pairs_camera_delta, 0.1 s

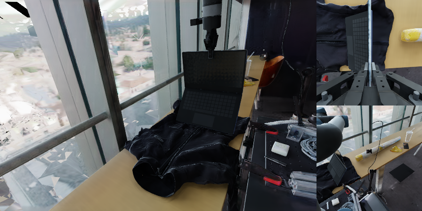R 247 -240 723, 14 87 46, 57 -46 68, 5. Camera 474, -8 -91 -41

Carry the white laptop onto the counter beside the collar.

position x=-36 y=-20 z=-55 rotation rx=+0.5 ry=-0.5 rz=+0.2 grip=-5
